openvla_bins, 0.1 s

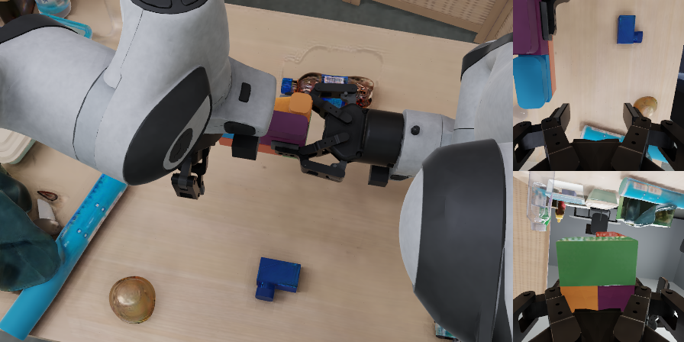R 40 -66 797, -98 -16 9, -18 94 -27, 59. L -71 -11 739, -1 41 91, -17 90 -40, 62. Camera 897, 0 -43 -90

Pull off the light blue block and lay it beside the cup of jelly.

128 128 128 128 128 128 59 129 111 131 128 128 129 187
